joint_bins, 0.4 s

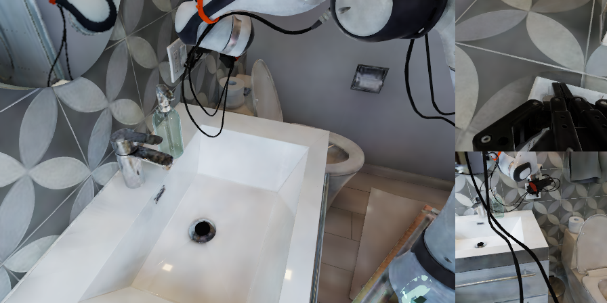R joints 20 32 -19 -96 41 164 -64, 816 31 243, 62 8 -78, -49 82 -31, 0. Camera 58 501 644, 58 -48 -66, -64 -77 0

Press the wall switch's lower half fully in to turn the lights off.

125 121 131 118 132 132 121 123
